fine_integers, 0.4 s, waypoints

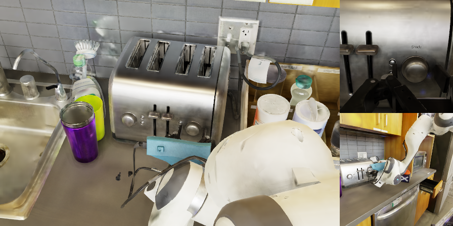R 678 354 103, 98 16 -12, 16 -99 0, 56. Camera 14 167 818, 68 25 -69, 35 -94 0
67788,35379,10336,-22717,-1908,-20055,5559

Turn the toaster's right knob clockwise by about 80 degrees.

67741,35356,10386,-22725,-1696,-20104,1627
